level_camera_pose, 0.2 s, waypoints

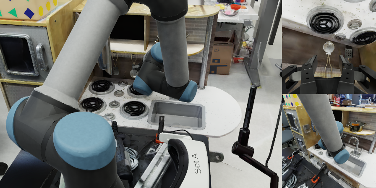R 9 614 1103, -23 65 73, -95 1 -31, 42. Camera 786, 0 56 83, 100 0 0
R502654526477565573405501469042

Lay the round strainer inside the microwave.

R501655531478557579404501472042
